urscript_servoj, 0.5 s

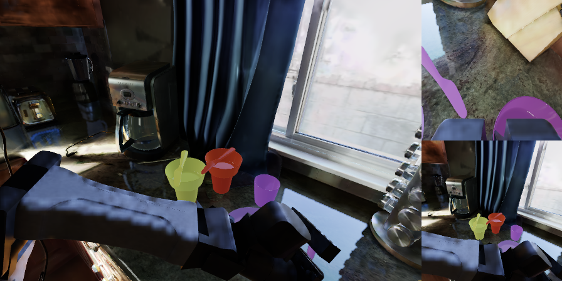R joints -44 117 92 -16 5 -14, 372 -394 47, 48 -59 -65, -60 -76 24, 1. Camera 131 -381 490, 68 56 -47, 64 -77 2
servoj([-0.7656, 2.0336, 1.6081, -0.2829, 0.0907, -0.2512])
rq_move(252)

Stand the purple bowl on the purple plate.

servoj([-0.7143, 1.9740, 1.7184, -0.4385, 0.1272, -0.2224])
rq_move(255)
